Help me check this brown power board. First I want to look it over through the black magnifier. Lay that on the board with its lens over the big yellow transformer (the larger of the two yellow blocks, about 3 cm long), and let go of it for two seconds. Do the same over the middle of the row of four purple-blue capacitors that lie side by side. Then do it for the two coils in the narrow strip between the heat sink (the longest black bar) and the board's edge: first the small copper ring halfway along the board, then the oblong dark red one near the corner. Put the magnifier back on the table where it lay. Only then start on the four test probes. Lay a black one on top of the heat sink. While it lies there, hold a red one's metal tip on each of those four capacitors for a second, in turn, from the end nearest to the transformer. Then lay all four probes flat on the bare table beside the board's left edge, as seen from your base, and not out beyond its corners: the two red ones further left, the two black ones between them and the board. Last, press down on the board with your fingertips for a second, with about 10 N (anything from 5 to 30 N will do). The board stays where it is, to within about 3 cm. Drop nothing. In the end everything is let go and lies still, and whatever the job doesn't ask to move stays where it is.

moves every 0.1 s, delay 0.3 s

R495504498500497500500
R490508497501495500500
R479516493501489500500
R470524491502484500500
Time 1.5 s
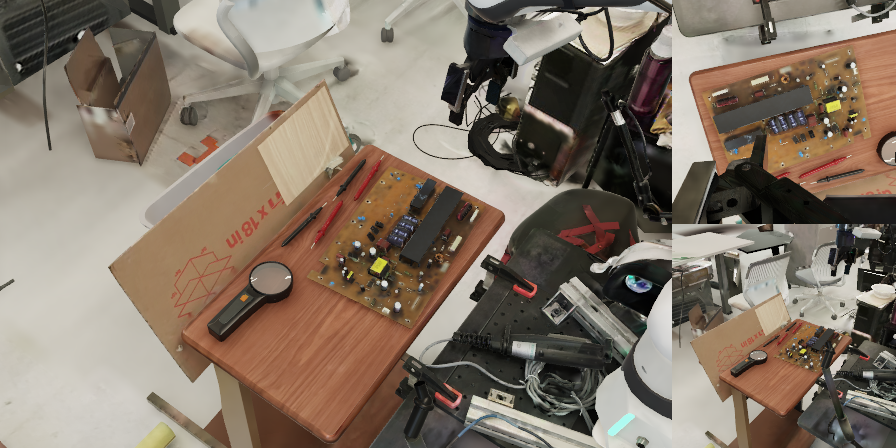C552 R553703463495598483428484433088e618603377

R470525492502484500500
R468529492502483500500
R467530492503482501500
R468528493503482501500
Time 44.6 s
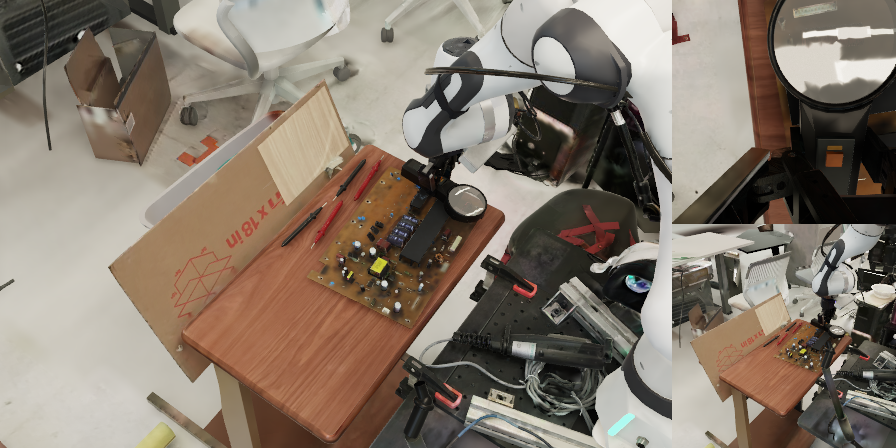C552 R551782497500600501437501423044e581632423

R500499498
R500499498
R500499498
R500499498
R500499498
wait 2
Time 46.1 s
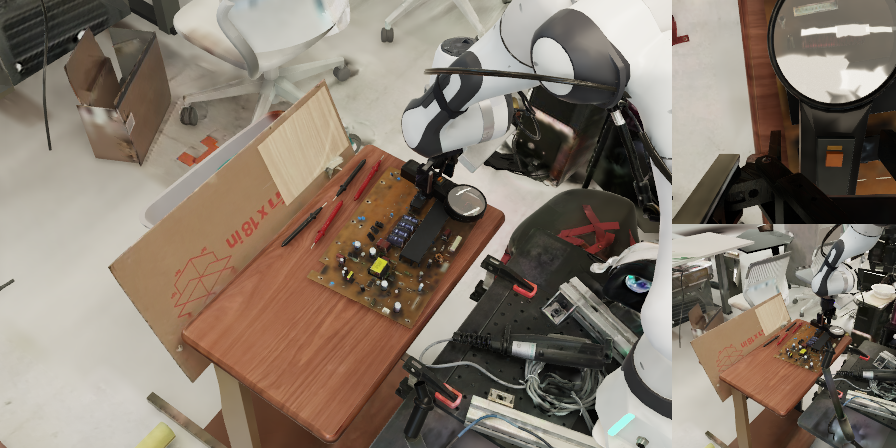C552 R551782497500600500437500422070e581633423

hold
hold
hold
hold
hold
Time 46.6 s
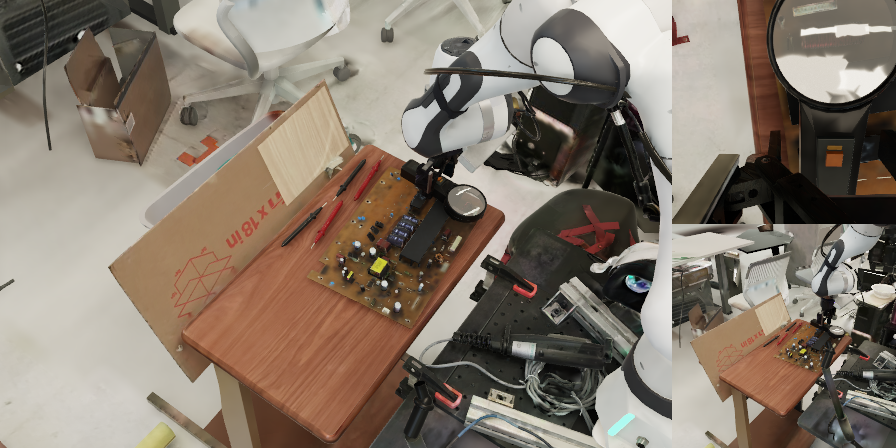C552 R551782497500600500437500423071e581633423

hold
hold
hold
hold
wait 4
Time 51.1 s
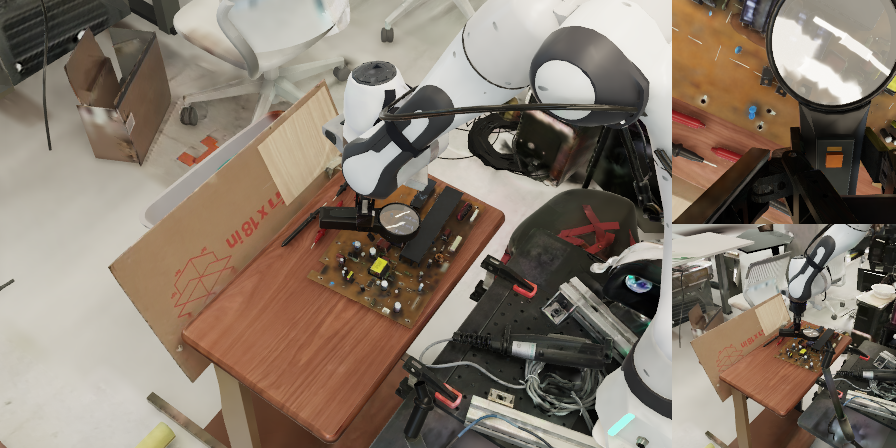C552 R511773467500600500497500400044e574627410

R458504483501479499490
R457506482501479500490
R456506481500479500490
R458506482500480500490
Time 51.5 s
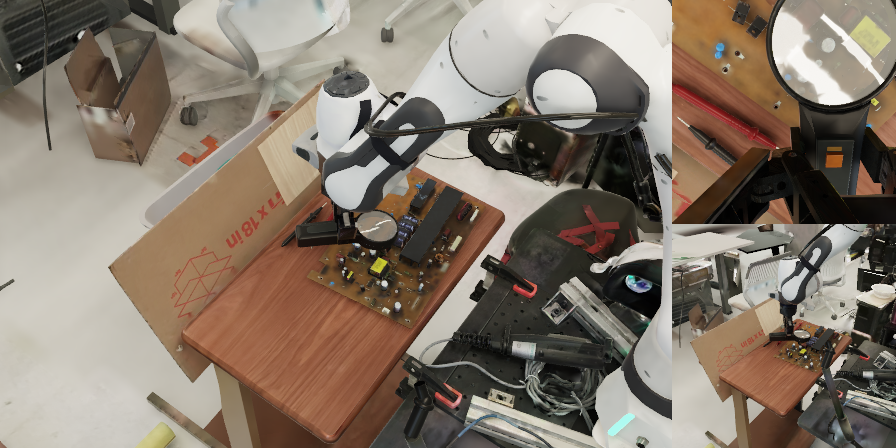C552 R501771459500600499516500401044e571627408

R457506482500479499490
R455506482501479500490
R456506482501479500490
R455506481501479500490
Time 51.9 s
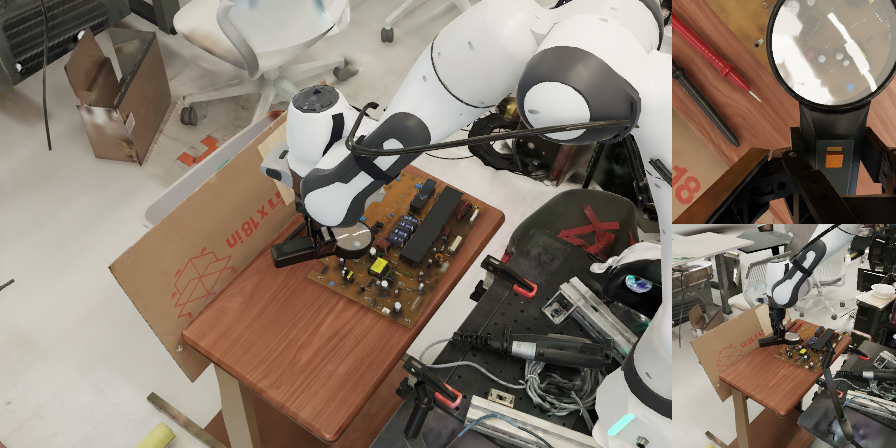C552 R489771450500600499535499406044e567630406

R454506481500479500490
R455506482500480500490
R454507482500480500490
R454507482501479500490
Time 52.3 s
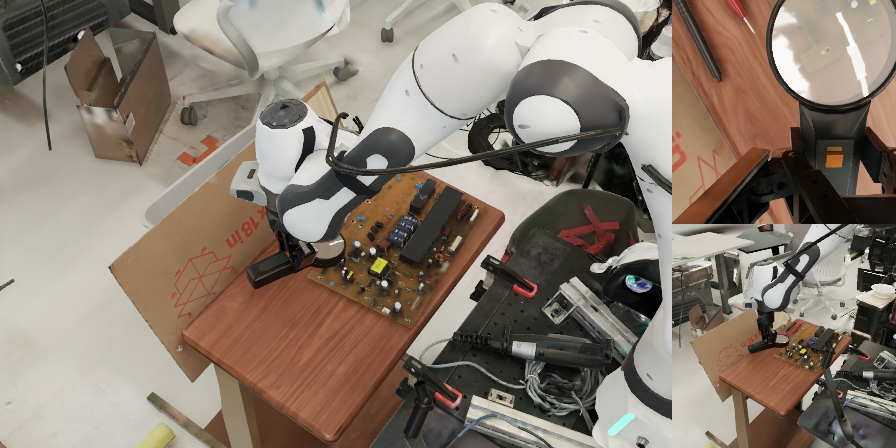C552 R478771442500600500552500415044e563633405

R459507485501482500490
R465514490501485500490
R471520494500488500490
R479529500500491500490
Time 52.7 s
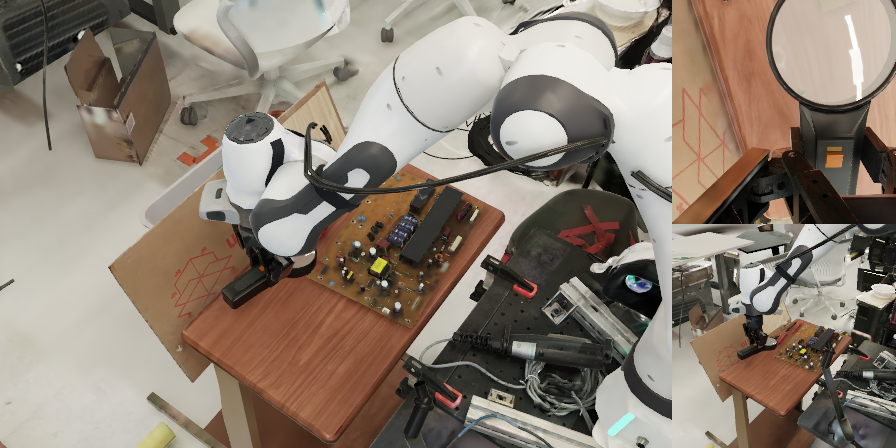C552 R467771434500600499568500426044e559637404

R485534503500494500490
R489529505501496500490
R490527506
R489523506
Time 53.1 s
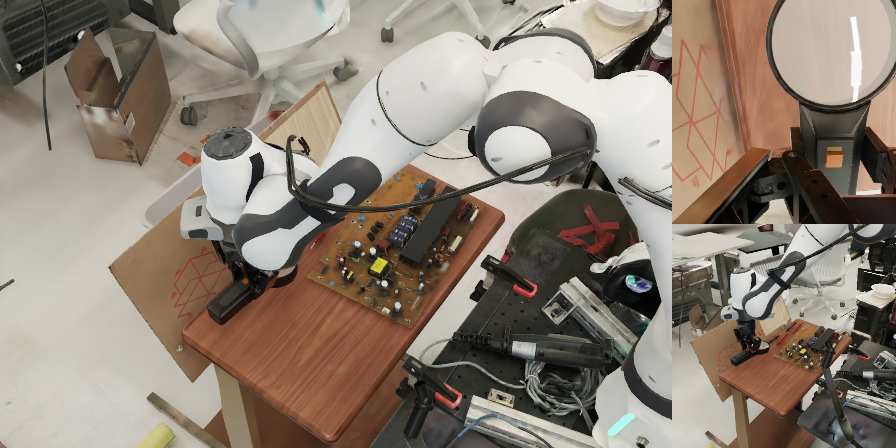C552 R461775430501600499575499434044e555642403

R488521506501498502490
R488519506501498503490
R487518506502498503490
R488517507502498503490
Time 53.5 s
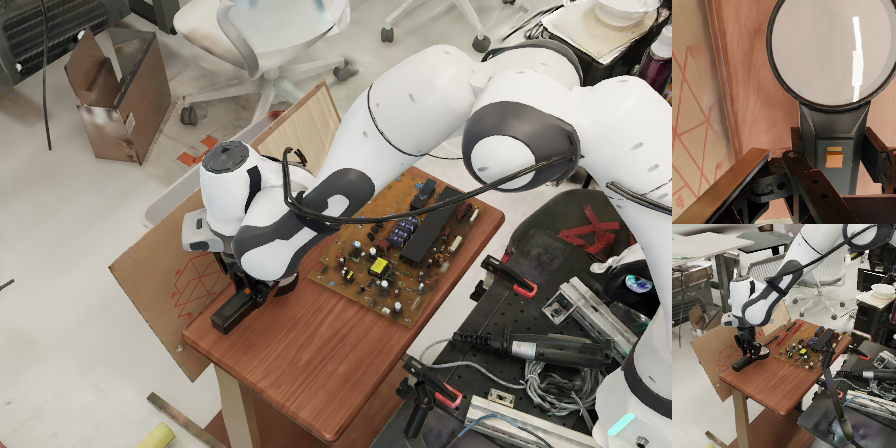C552 R462781430503600499576497435044e552646404

R488516507502498503490
R488516507502498503490
R489517507502498503490
R489515506502498503490
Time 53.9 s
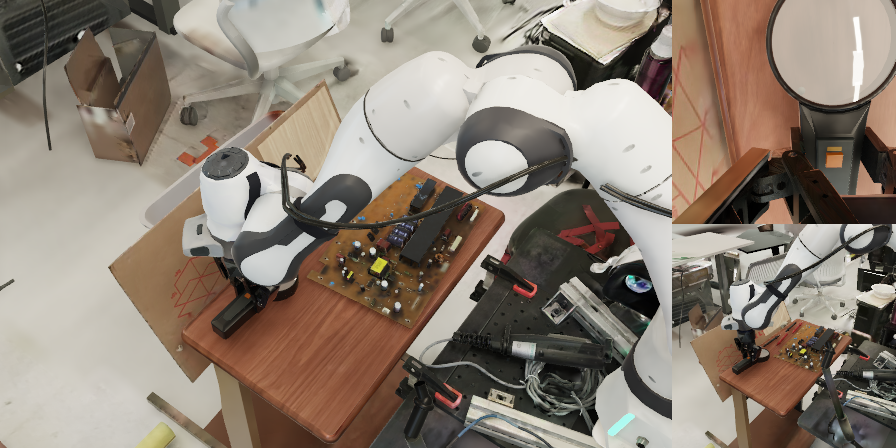C552 R461785430503600498576497435044e551649405

R489512506502498503490
R489509506502498503490
R489507507502498503490
R491506506502499503490
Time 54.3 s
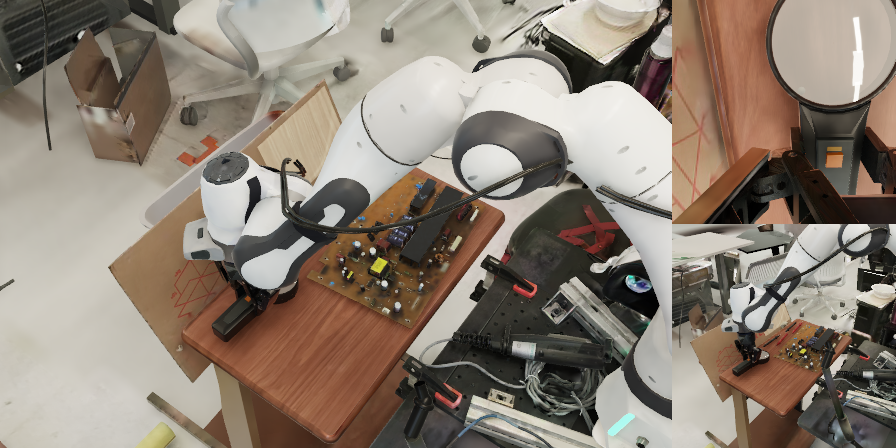C552 R461787430503600498576496435044e551651405

R494505504
R497503502
R499502500
hold
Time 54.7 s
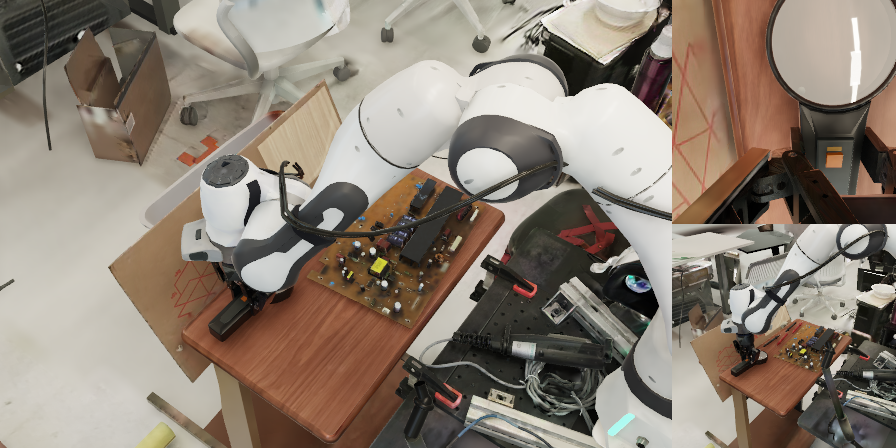C552 R459789432501600500576499436044e550652406

hold
hold
R501500499499500500519
R501500499499500500519
R501500499499500500519
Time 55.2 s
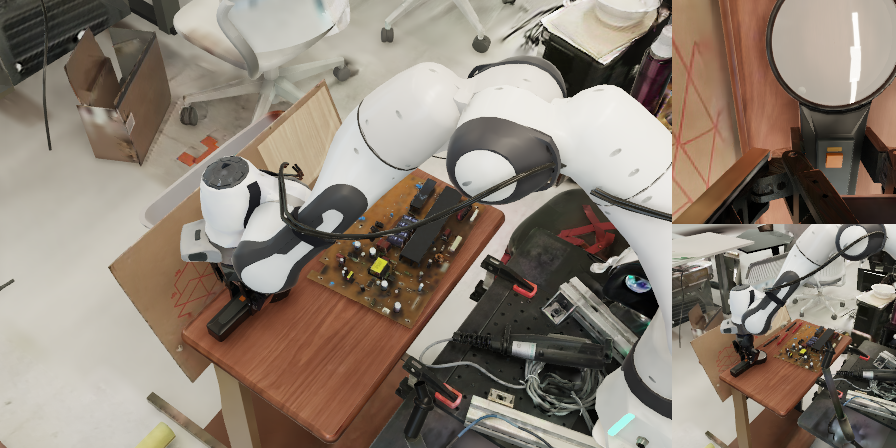C552 R458789432500600500577500436044e550653406

R501500499499500500512
hold
hold
hold
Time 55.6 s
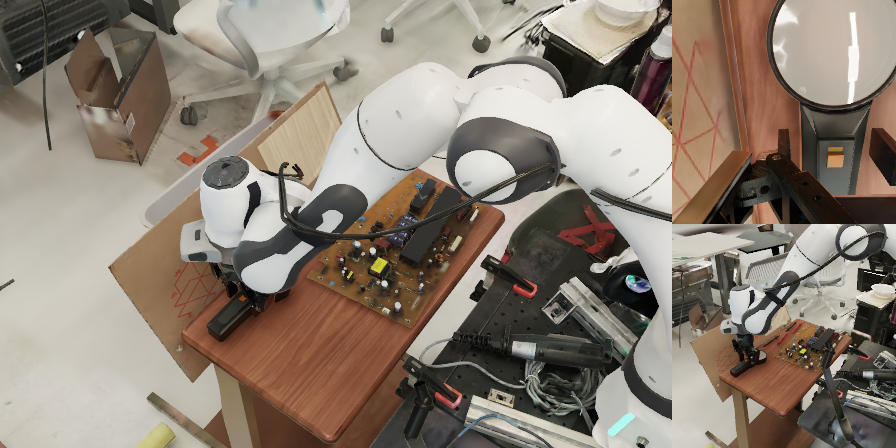C552 R458789432500600500577500436061e550653406

hold
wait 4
R501492498
R501484499
R503464503
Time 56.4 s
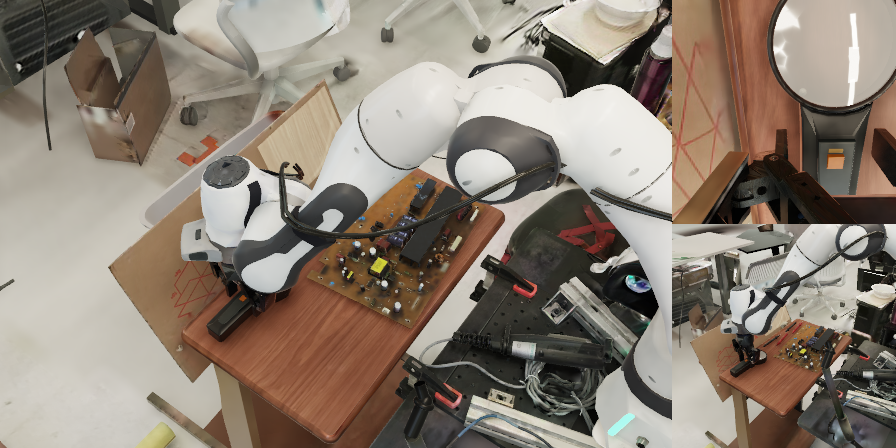C552 R458789432500600500577500436063e550653406

R507444507
R517447518500499498500
R529458527500498497500
R538473532500498497500
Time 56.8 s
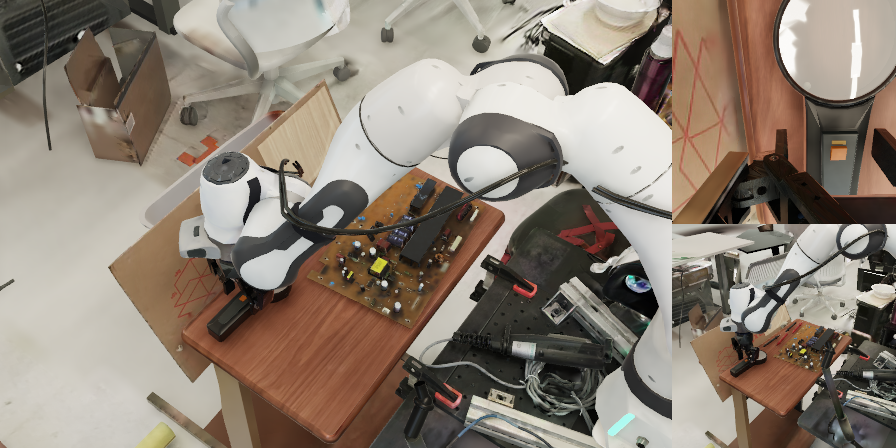C552 R457786433498600500577501436063e551651407

R535486524499499497500
R535493523498498497500
R533494524498498497500
R533494528499497498500
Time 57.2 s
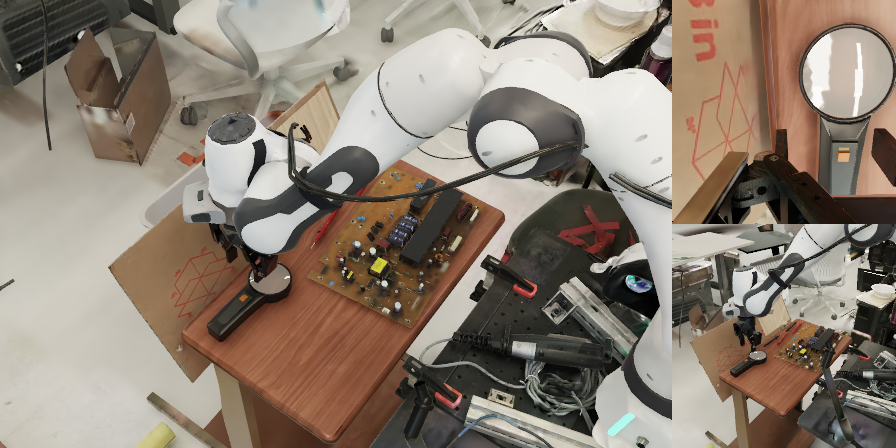C552 R460775443498600501578503437063e556645409

R528492522
R528491524499498498461
R528491525499498499461
R531491529499498499464
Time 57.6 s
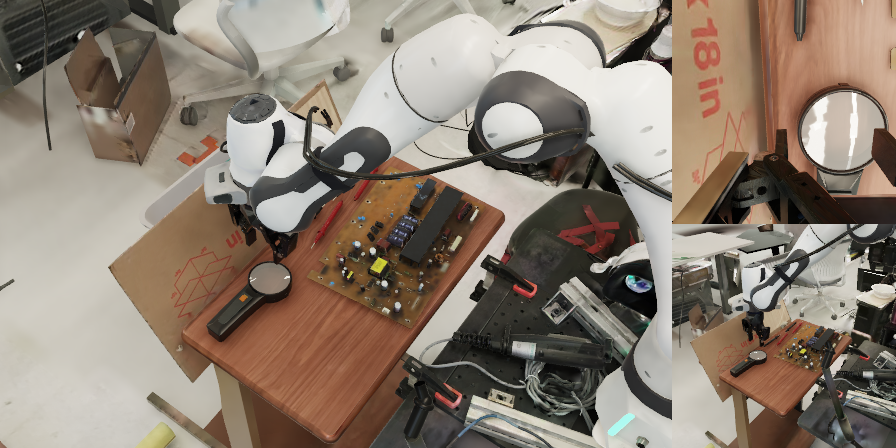C552 R468775453499600501579501439063e559644413

R527492523499498499474
R528492524499498499485
R528492525499498499495
R529492528499498499500
